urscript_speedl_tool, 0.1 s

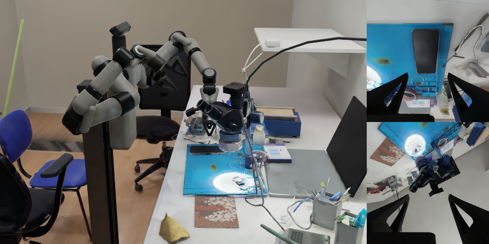R -12 391 1508, 78 63 -7, 40 -40 82, 89. L 122 698 1800, 2 100 0, 5 0 100, 89. Camera 814, 0 34 94, 100 0 0

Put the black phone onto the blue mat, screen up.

halt
